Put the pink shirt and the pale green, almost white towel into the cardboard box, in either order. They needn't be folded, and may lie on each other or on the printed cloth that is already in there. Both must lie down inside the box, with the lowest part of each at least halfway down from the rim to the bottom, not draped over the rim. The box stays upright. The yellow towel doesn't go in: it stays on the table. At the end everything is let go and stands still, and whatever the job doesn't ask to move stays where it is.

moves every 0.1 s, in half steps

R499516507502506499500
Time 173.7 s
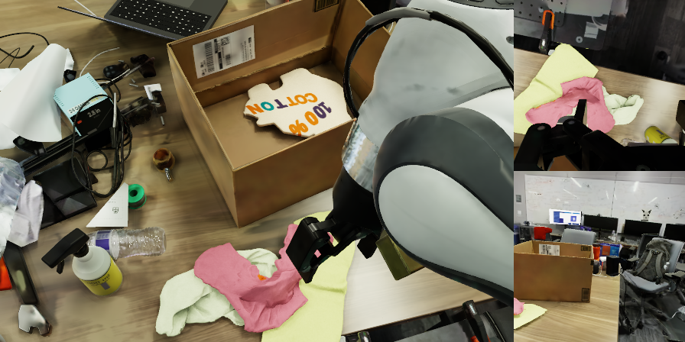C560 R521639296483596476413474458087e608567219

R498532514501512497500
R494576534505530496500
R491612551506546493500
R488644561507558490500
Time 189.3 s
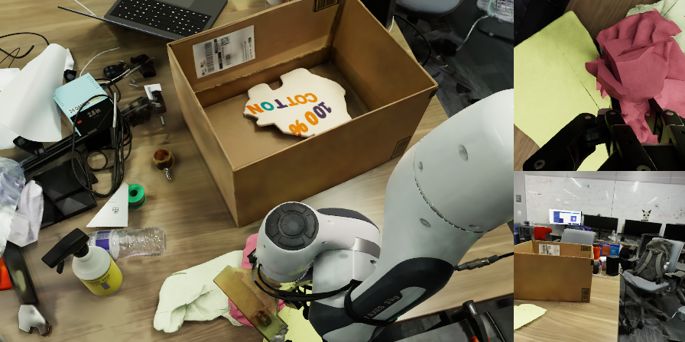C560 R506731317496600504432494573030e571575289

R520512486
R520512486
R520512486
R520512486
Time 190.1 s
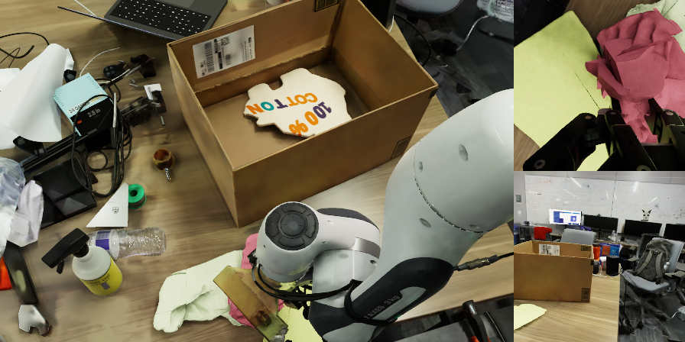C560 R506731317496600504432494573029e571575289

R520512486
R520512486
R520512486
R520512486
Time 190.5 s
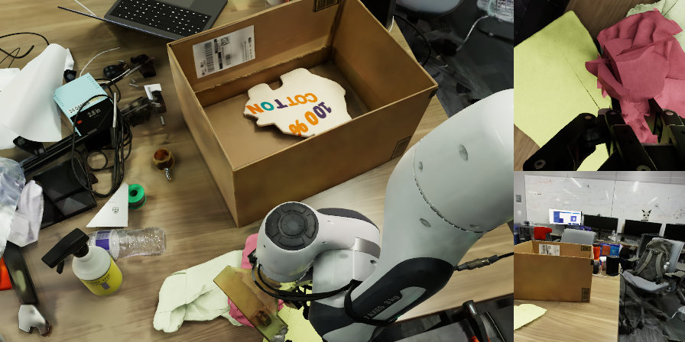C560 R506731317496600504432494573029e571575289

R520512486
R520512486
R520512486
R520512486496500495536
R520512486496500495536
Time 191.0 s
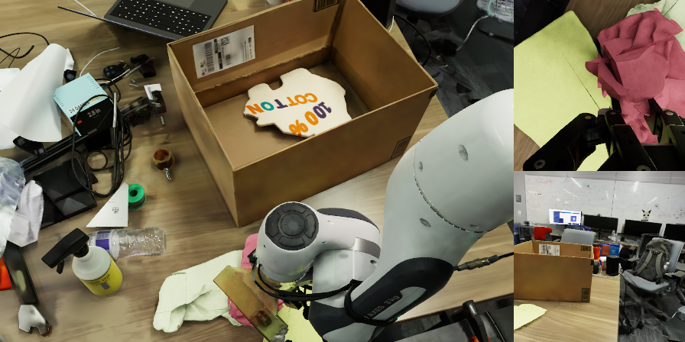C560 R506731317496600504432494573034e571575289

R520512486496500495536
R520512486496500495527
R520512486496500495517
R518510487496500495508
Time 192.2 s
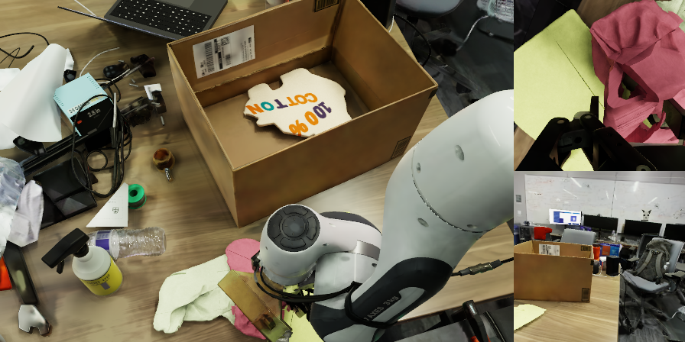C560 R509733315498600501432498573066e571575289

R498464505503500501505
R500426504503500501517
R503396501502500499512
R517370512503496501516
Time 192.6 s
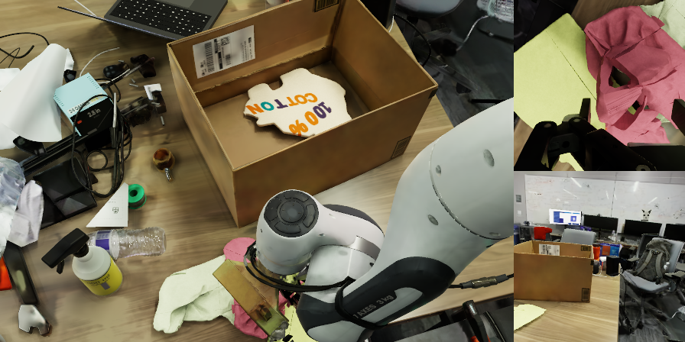C560 R507724316497600500432498573082e574571282

R531360523504494500506
R550364541508490498505
R562372553510486498500
R564384556510486498500
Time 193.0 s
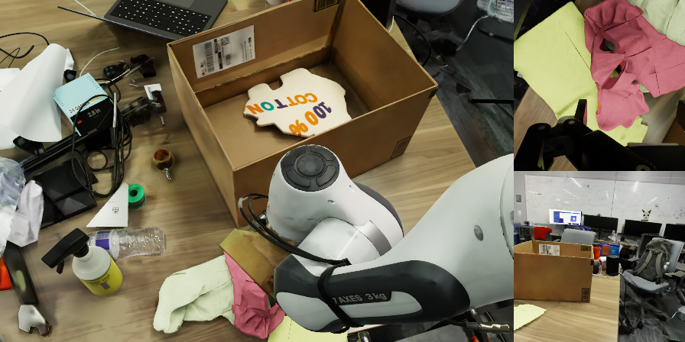C560 R511704322496600500429497570087e579563262

R559392556508486498500
R547416544507490497500
R535438537505492497500
R520462524
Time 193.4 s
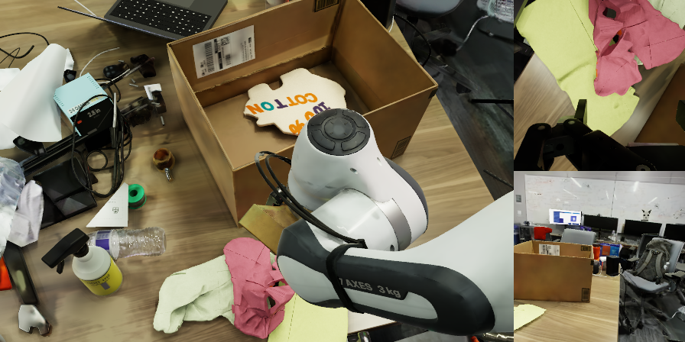C560 R518692328497600504425495566087e581561249

R508480516
R501490511
R500496509
R498496510
R498496510
R497496508
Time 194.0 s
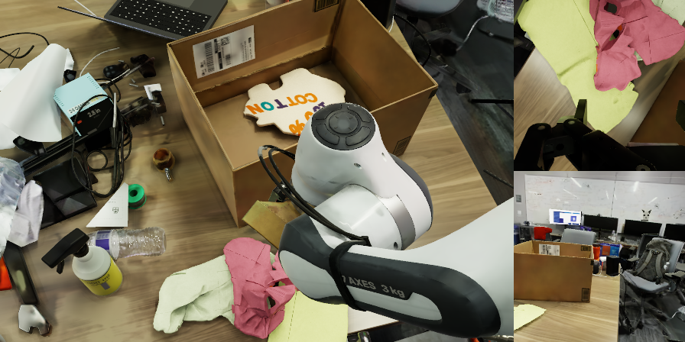C560 R519691329497600504424495565087e582561247

R497496508
R498498505
hold
hold
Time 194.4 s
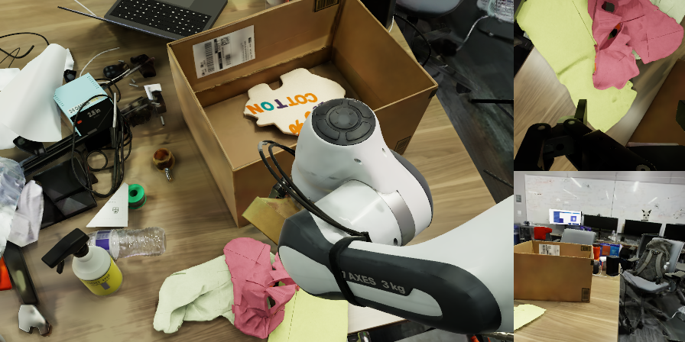C560 R519690330497600504424495565087e582561247

R498504501
R498504501
hold
hold
hold
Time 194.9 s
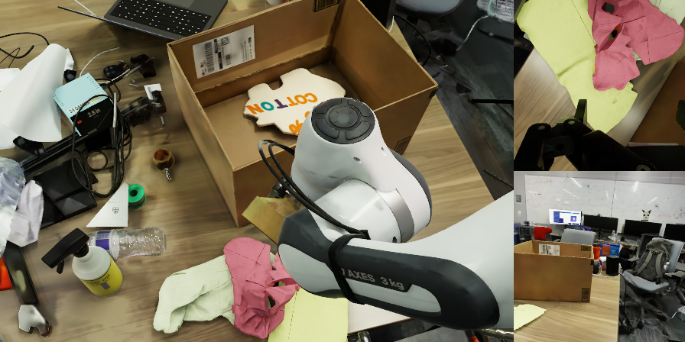C560 R519691330497600503425495565087e582561248

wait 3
R501514497503500501500
R502528495504498505500
R503562488509498509500
R504594480513496514500
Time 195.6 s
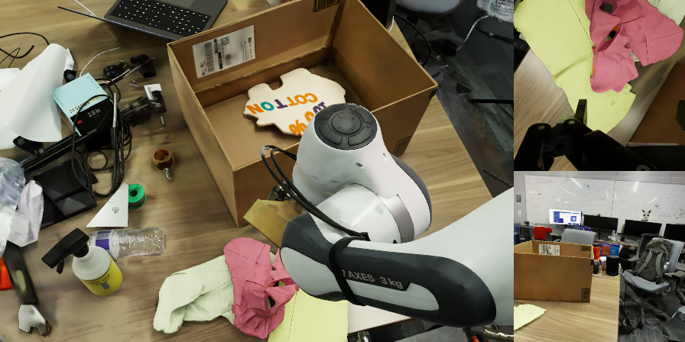C560 R518694330494600505424492565087e581561251

R505612473514496516500
R507618468514494516500
R506594475510496513500
R501570479507500510500
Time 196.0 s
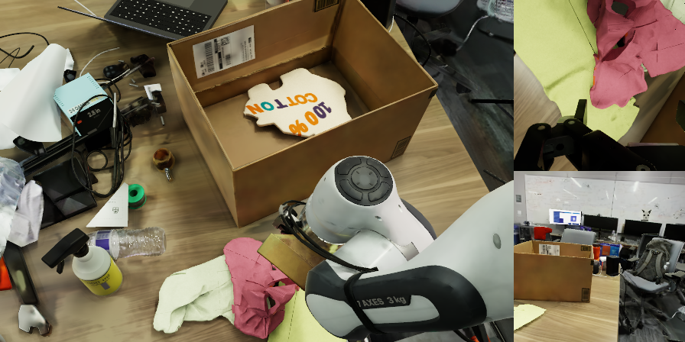C560 R520709327488599510422484561087e581563262

R496540486504502509500
R494518492503504507500
R497506493504504505500
R499502494504504503500
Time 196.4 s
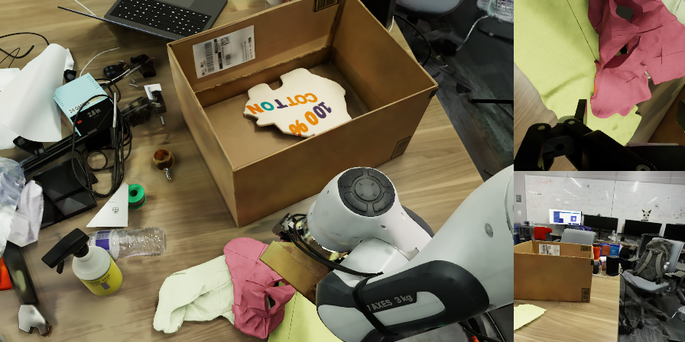C560 R519713326486599510422483560087e581564268

R499500494504504503500
R500500496504504503500
R501500493
R503502492
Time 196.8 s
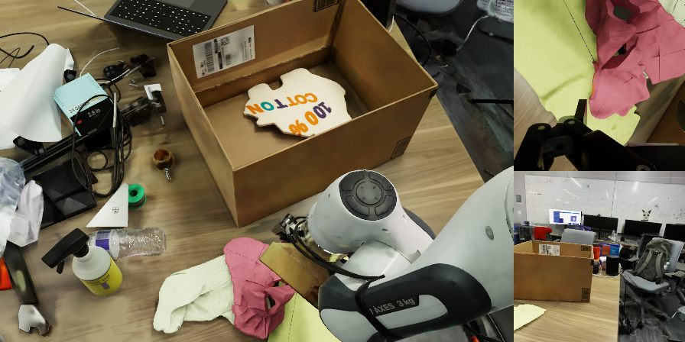C560 R519713326485598511423481561087e581564268

R502500495
hold
hold
hold
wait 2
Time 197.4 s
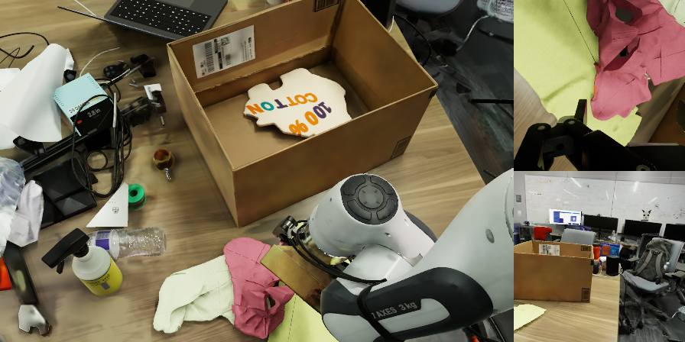C560 R519713325485598511423481561087e581564268

hold
hold
hold
hold
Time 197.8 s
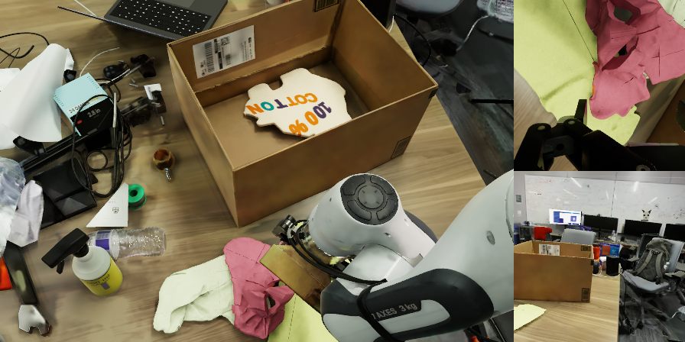C560 R519713325485598512423481561087e581564268

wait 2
R501510497497502504500
R498516496494502507500
R491538495486506522500
R482560495478506534500
R470588496477504540500
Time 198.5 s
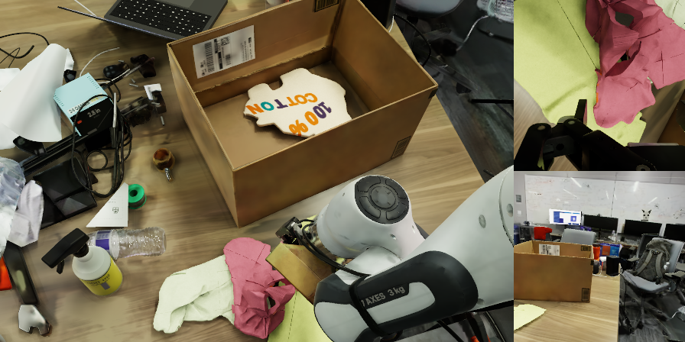C560 R519717324478597508427478565087e582566274

R458608500477502540500
R445614501482502533500
R438614505487500524500
R440602508492500515500
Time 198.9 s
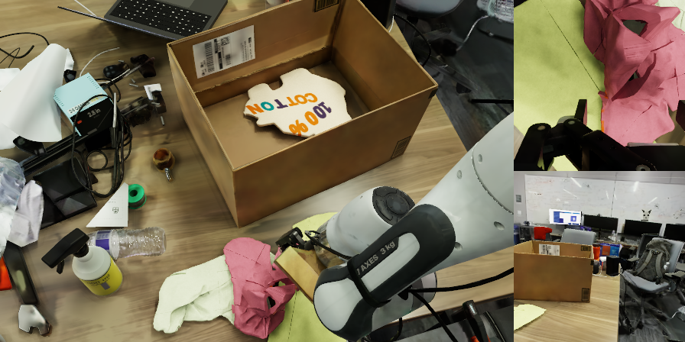C560 R516731323466594501432475568087e585577296

R442588509495498509500
R452572511
R462558513
R474542514
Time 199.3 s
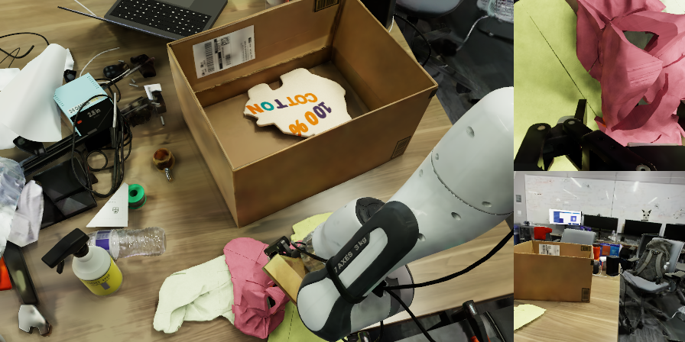C560 R511740322464593499432475569087e580586306

R483528515
R489518514501500502460
R492514515503500501460
R492512512503498501460
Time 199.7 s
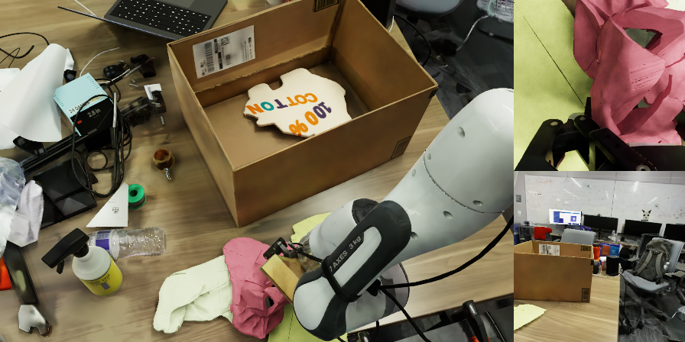C560 R510741323464593499432474569069e579588307

R492512511503498501460
R494512507501498502460
R496512502499500503460
R498510501498500501460
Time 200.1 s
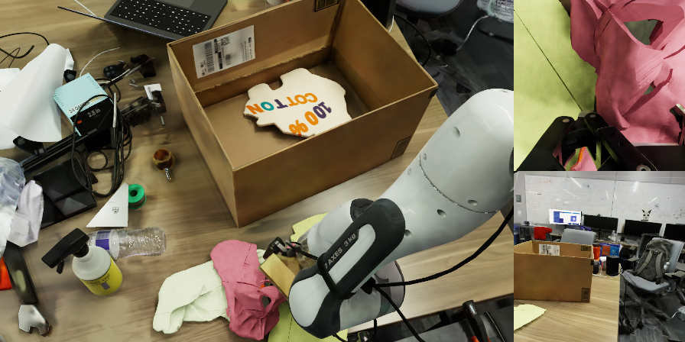C560 R509742324464593500432473568059e579589308

R500506500498500501460
R502504499
R501504497
R503502496
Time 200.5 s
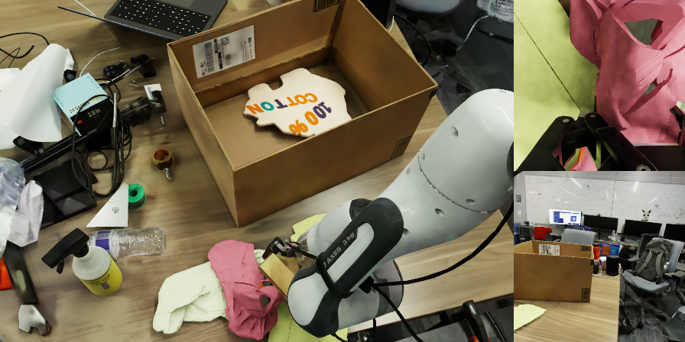C560 R508743325463593500432473568059e579590309

R503502496
R503502496
R503502496
R503502496
R503502496
R503502496
R503502496
R503502496
R503502496
R503502496
R503502496
R503502496
R505502496
R505502496
R503490496
R503478496
R503450496
R500420496
R502394495
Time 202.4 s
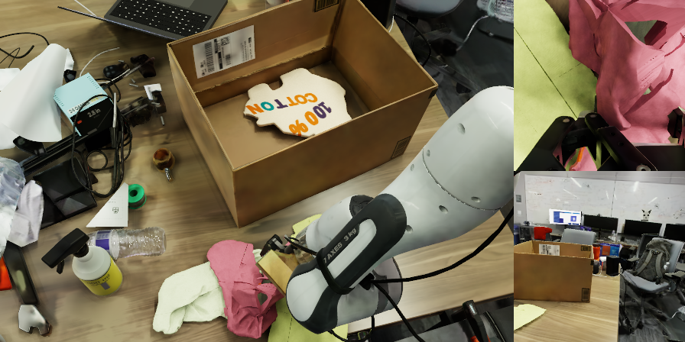C560 R506739325461592499433472568059e581588307

R510378493
R517376490501500493490
R526382486500502491490
R530406484502502490490
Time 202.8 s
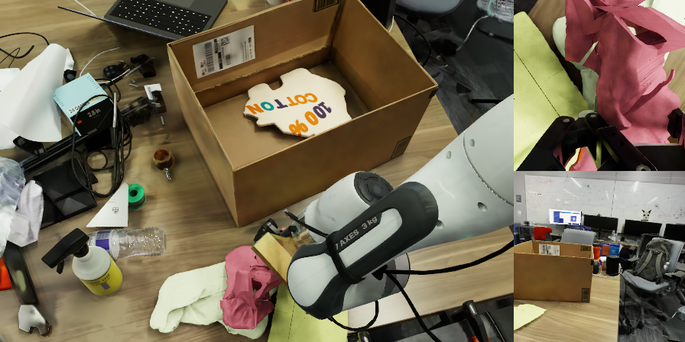C560 R503723326459591499432470567059e587578298

R534432482501502488490
R536462483500504487490
R534480482499504487490
R528488485499504489490
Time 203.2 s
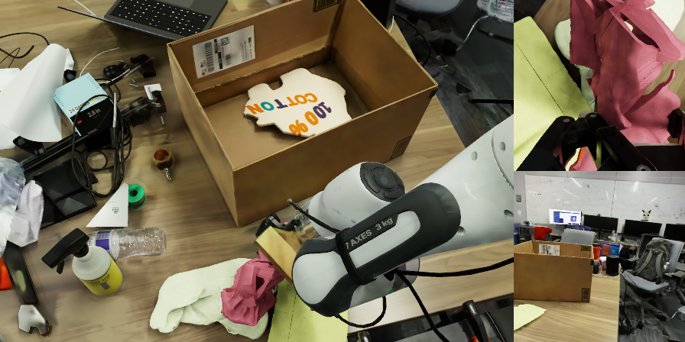C560 R505718326459591499432470567059e590573291

R525490486500504491490
R523492487500504491490
R523492487500504491490
R521490493502504490490
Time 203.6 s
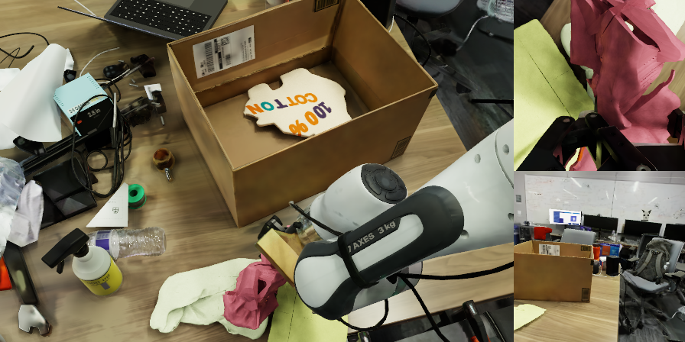C560 R506718324461592498432472568059e590572290

R517490499503502492490
R511490504504502494490
R505494506
R503498505
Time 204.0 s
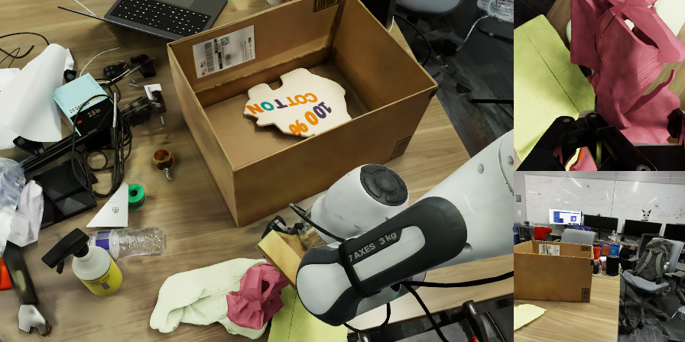C560 R508716324464593500432474568059e588570286

hold
R496502500
R493502499
R493502499
R493502499
R493502499
R493502499
R494502501
R494502501
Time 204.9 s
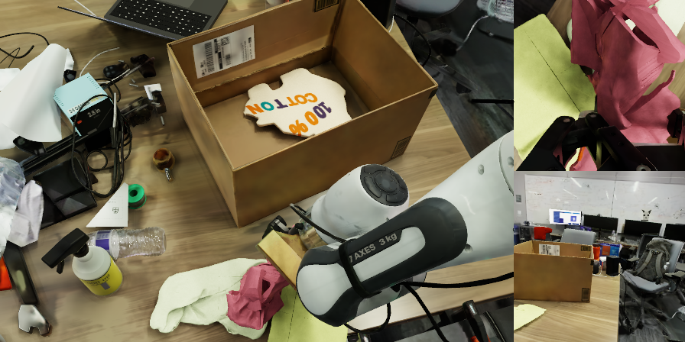C560 R508716324464593500432474568058e588570285

R495500503
R495500504
R496500506
R498500505
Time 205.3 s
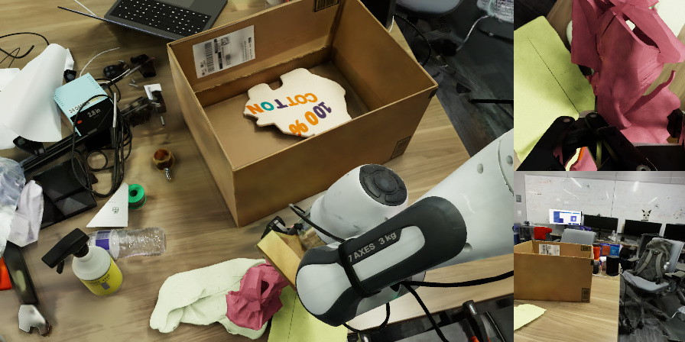C560 R508717324464593499432474568058e588570286

R500500504
hold
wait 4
R501482502
R504464503501500497490
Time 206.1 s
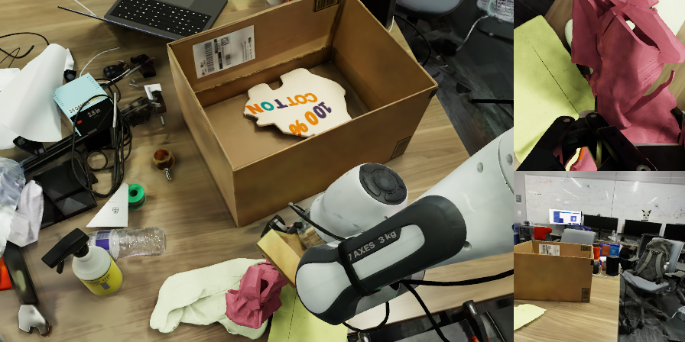C560 R507716324463593500432473568058e589570285

R507414506504504494490
R519372507505506487490
R530338508508508479490e585446341
R542312509509512472490e618460341
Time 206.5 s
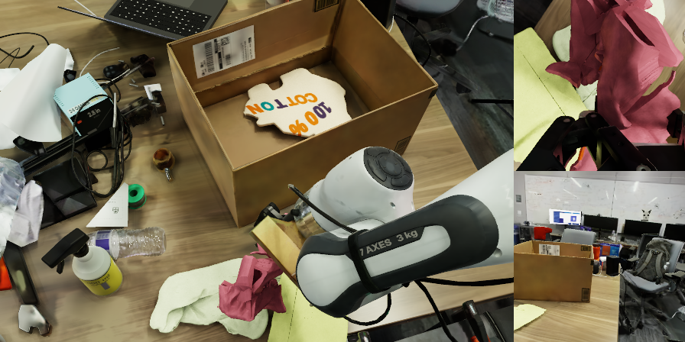C560 R504704325461592500432471568058e595566277

R552284511510514464490e644474345
R560252520513516461490e660488351
R564218534519520460490e669500360
R568190548523524460490e664508373
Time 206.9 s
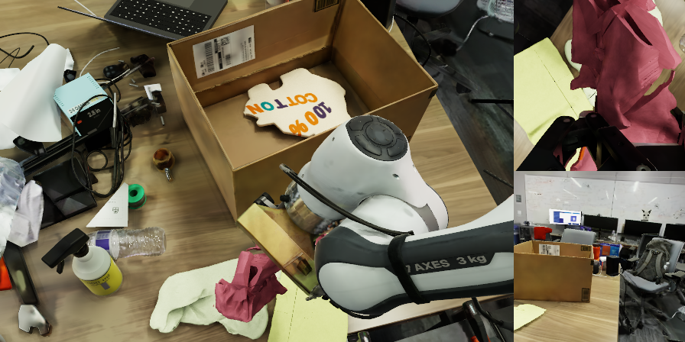C560 R504686322470595498429479567058e606564267

R574180558529526462490e644516391
R574194558529526467490e609518421
R566244566522524472490
R551306571512520474490
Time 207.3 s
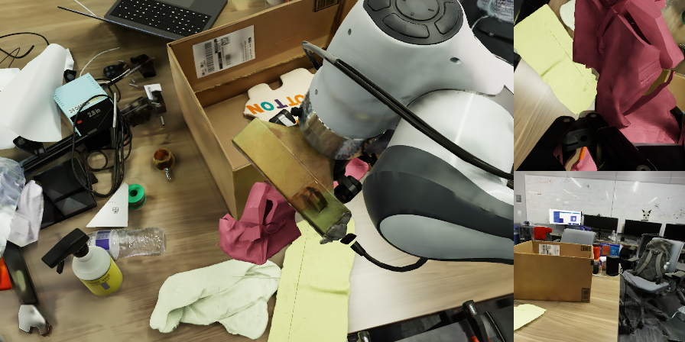C560 R513641331483598513433479571058e624566257

R541368607509520481490
R533404637507520486490e427478523
R531446666505518491490e410476535
R532472682503516492490
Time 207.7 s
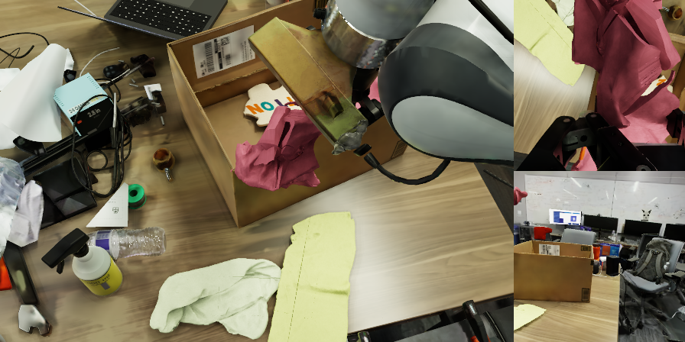C560 R520627350487597518441478578058e619565259

R531488686504512494490
R522490684505510496490
R511490685504510500490
R509490690504510500490
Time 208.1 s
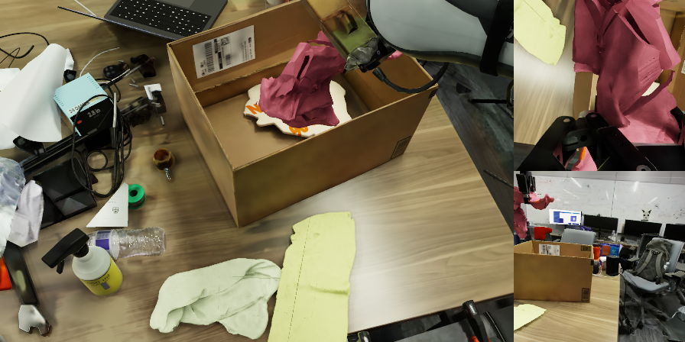C560 R528627376486597519448477582058e605563265

R510490696508510498490
R511488704511510495490
R510500707514510491490e227582587
R513526708512510488490e267612626
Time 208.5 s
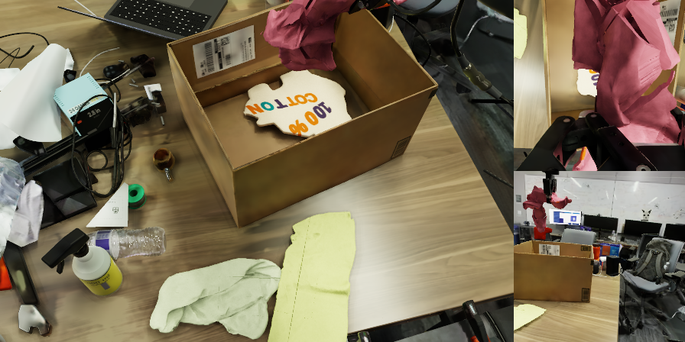C560 R532621403480595524457469585058e578566271

R512584693505508482490
R510626683499508483490
R505666654491504486490
R506684627489500490490
